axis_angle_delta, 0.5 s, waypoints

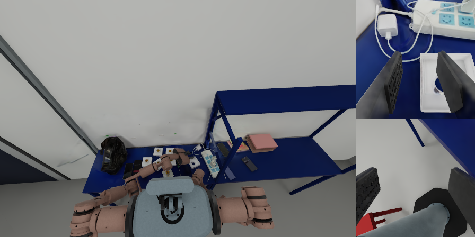R 181 84 131, 5 66 -75, 79 -49 -38, 69. L 487 -170 88, 32 -72 -62, -91 -41 0, 36. Camera -101 -22 1219, 68 -4 -73, -6 -100 -1

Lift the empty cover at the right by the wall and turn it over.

right position: 0.0 0.0 0.0; gripper: 7.0
left position: -0.1 -0.7 -5.4; rotation: 0.04 -0.67 -0.74 0.7; gripper: 3.6
